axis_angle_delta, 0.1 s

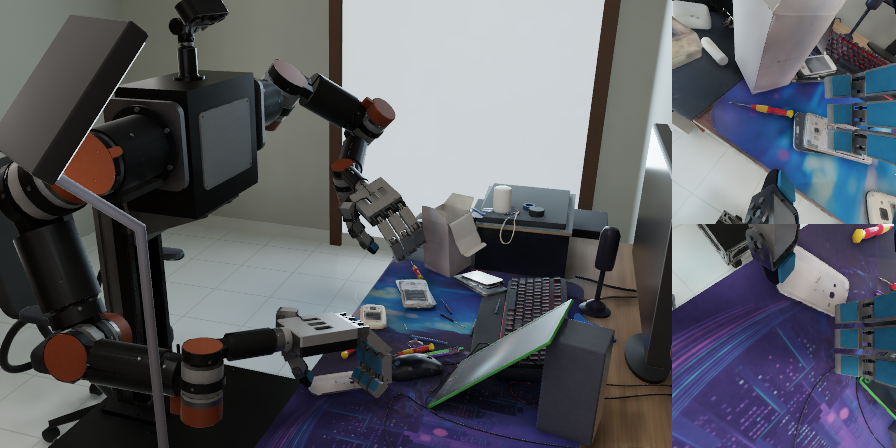R 459 -321 37, 4 -5 -100, -96 -26 -3, 68, tips -99 -55 142, -118 -138 144, -91 -155 141, -64 -172 138. L 417 217 91, 27 35 -90, 93 -34 14, 57, tips -101 59 139, -109 131 141, -82 147 140, -51 156 134. Camera 847 -1352 754, -32 88 -34, 94 34 0

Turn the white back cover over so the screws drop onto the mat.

right position: 0.0 0.0 -0.2; rotation: 0.07 0.74 0.67 0.7; gripper: 9.4; thumb: 0.0 0.6 0.3; index: -1.4 -1.9 0.0; middle: -1.3 -1.9 0.1; ring: -1.2 -1.9 0.1
left position: 0.0 0.0 0.0; rotation: -0.45 0.62 0.65 0.1; gripper: 5.8; thumb: 0.0 0.1 0.0; index: 0.0 0.0 0.0; middle: 0.1 -0.1 0.0; ring: 0.0 0.0 0.0
